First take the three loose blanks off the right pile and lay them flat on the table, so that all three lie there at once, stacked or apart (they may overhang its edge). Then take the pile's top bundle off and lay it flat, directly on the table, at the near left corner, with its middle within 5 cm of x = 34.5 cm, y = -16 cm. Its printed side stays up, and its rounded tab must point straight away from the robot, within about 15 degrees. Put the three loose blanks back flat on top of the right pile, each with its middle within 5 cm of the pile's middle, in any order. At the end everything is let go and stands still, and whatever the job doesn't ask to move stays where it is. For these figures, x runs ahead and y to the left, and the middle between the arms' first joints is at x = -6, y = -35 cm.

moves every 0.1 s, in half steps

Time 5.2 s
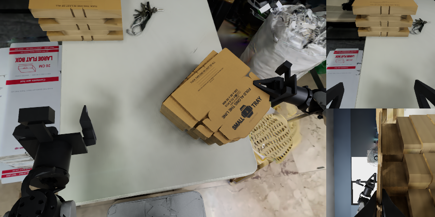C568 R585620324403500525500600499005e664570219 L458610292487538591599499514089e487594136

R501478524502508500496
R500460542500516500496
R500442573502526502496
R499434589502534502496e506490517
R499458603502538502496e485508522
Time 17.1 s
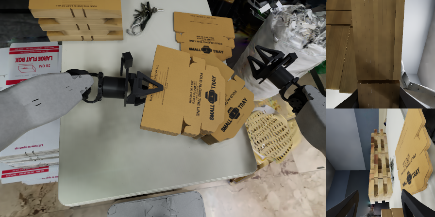C568 R595629360440505580503600497053e635593214 L514621312600508506508400500032e410559231

R514580532504514503500 L434442440501442482490e403482357
R512580526502514502500 L436442436501442482490e415480357
R508576525502512502500 L436444436503440482490e427478358
R504570529504512503500 L438446437503442482490e438476366
R496544540502510502500 L444450439504444484490e453478378
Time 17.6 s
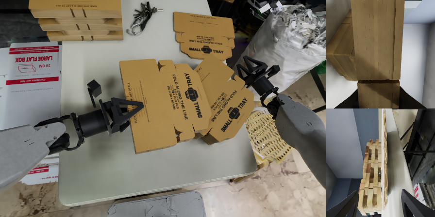C568 R596649365447502585501600499053e624595224 L501620299590508544507400503032e396556205

R487522547502506500500 L450450440506446485490e462478387
R481500550 L456450441508448485490e470480397
R482492552e460494551 L460450442508448487490e477482404
R491494533e474498529 L462452442510448487490e485484409
R498498512 L464454442510448489490e490488414
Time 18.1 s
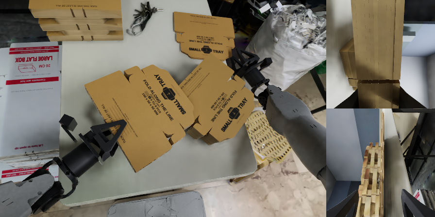C568 R591649375449500586501600501053e616594235 L491620287569508572505400507032e391553185

L464454442512446490490e496494417
R509508495 L466452441514446490490e502500417
R508506497 L468450441515444492490e510506417
R508500501 L468452441515442494490e516514415
R506500501 L468454441515440494490e527524411
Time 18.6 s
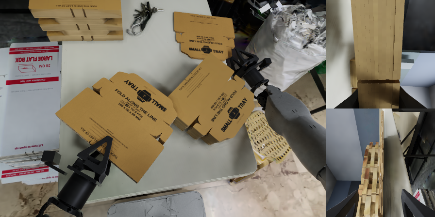C568 R591650374449500586501600500053e616594234 L484621277542510590504400509032e391554172

L468454441517438496490e538536400
L477468446513436496490e560558393
L483478447512432498490e581576386
L491492452510428497490e606594382
L494504455508426497490e631608377
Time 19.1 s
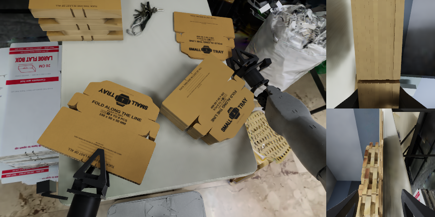C568 R591650374449500586501600500053e616594234 L479624271514512598502401512032e399561159

L498514459506424499490e653616374
L501522462506424501490e675618376
L501532468506426503490e693616382
L500540474506428503490e721610380
L498542484507440505490e709594394
